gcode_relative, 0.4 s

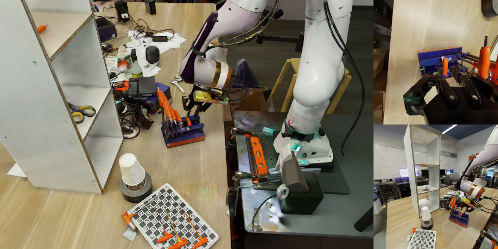R 412 -147 158, 26 8 -96, 92 28 27, 28. Camera 356 726 943, 7 -71 -70, -100 -9 0

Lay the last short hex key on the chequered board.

G91 G1 X4.6 Y1.2 Z-17.5 A0.0 B0.0 C0.0 S27.9
